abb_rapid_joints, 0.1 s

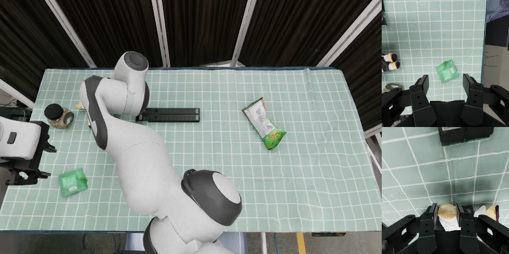R joints 54 72 -34 -53 70 128 58, 651 310 60, 5 50 -86, -99 13 1, 31. L joints 36 -35 -18 -150 -12 116 69, 350 347 304, 0 0 -100, -100 -2 0, 53. Camera 239 -25 839, 37 2 -93, 3 -100 -1
T_ROB_R: MoveAbsJ [53.5,71.6,-33.7,-53.3,69.5,127.5,58.0], vmax, fine, tool0;
T_ROB_R: g_MoveTo 30.7;
T_ROB_L: MoveAbsJ [35.7,-35.2,-18.4,-149.9,-11.5,115.7,69.4], vmax, fine, tool0;
T_ROB_L: g_MoveTo 53.1;

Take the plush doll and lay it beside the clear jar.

T_ROB_R: MoveAbsJ [53.3,73.4,-32.8,-51.6,69.9,128.9,57.7], vmax, fine, tool0;
T_ROB_R: g_MoveTo 46.5;
T_ROB_L: MoveAbsJ [35.6,-35.3,-18.4,-150.1,-11.6,115.8,69.4], vmax, fine, tool0;
